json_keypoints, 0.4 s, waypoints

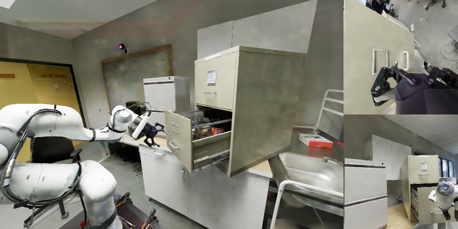R 360 -123 266, 40 -70 -60, -54 35 -77, 87. Camera -176 -551 597, 81 54 -24, 55 -84 -5
{"arm": {"points": [312.4, -39.4, 337.7, 388.9, -141.8, 307.0, 331.0, -104.2, 224.8]}}

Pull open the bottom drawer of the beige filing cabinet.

{"done": true}
